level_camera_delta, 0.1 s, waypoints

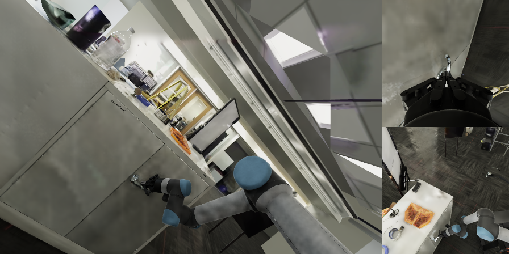R 99 476 693, -49 77 41, 14 53 -83, 1. Camera 184, 6 5 100, 68 -73 0

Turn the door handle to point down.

R500504501502500501499
